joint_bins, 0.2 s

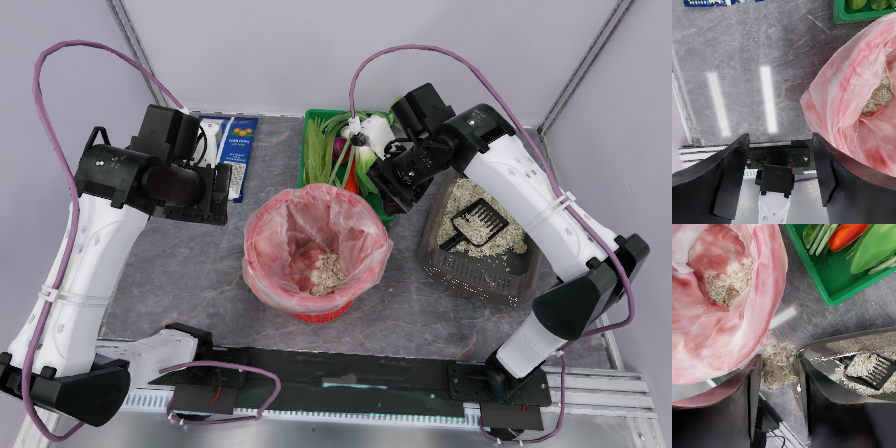R joints 38 96 104 -71 -12 -18, 269 -62 253, 21 44 -88, 86 -51 -5, 35. L joints -12 64 83 -78 -5 -7, 207 267 276, 52 -3 -86, -8 -100 -1, 62. Camera -150 32 848, 52 1 -85, 5 -100 2

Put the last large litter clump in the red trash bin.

161 150 161 107 141 146 88 128 128 128 128 128 128 196
